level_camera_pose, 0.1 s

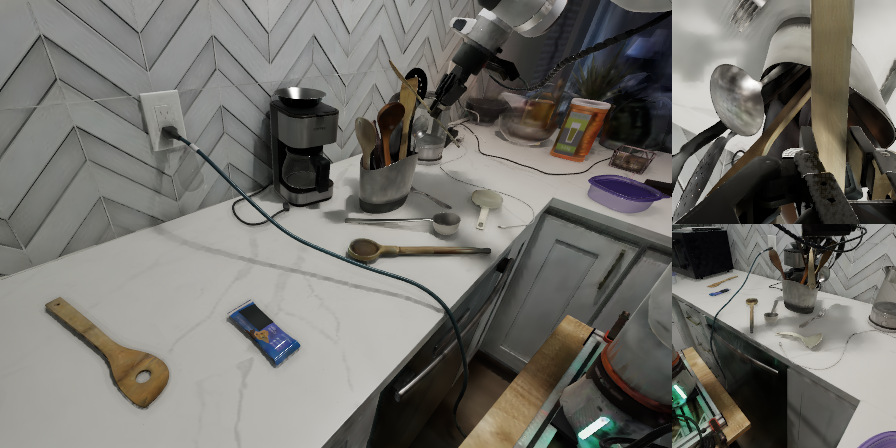R 269 207 882, -41 91 2, -3 0 -100, 22. Camera 468, 3 54 84, 100 -6 0
R567552470459591502497500400022

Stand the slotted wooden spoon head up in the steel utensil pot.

R549543461440577521464498407000
